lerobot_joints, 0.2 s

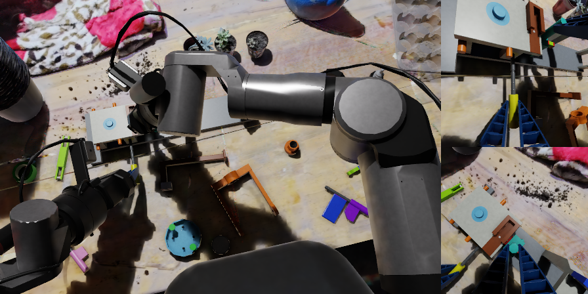R joints -97 -31 85 -77 -79 51 -58, 493 85 95, 35 34 -87, 69 -72 0, 13. L joints -73 82 -98 -130 -166 -29 148, 379 145 45, 54 -41 -73, 1 -87 50, 13. Camera 144 -7 841, 30 -6 -95, -21 -98 0
{"right_j1.pos": -97.2, "right_j2.pos": -31.4, "right_j3.pos": 85.3, "right_j4.pos": -77.2, "right_j5.pos": -78.7, "right_j6.pos": 51.1, "right_j7.pos": -58.2, "right_grip.pos": 13, "left_j1.pos": -72.9, "left_j2.pos": 82.1, "left_j3.pos": -98.1, "left_j4.pos": -130.3, "left_j5.pos": -165.6, "left_j6.pos": -28.5, "left_j7.pos": 148.0, "left_grip.pos": 13}

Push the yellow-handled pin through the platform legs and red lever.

{"right_j1.pos": -97.2, "right_j2.pos": -31.4, "right_j3.pos": 85.3, "right_j4.pos": -77.2, "right_j5.pos": -78.6, "right_j6.pos": 51.1, "right_j7.pos": -58.2, "right_grip.pos": 0, "left_j1.pos": -73.7, "left_j2.pos": 81.6, "left_j3.pos": -98.4, "left_j4.pos": -129.1, "left_j5.pos": -164.5, "left_j6.pos": -27.9, "left_j7.pos": 148.6, "left_grip.pos": 0}
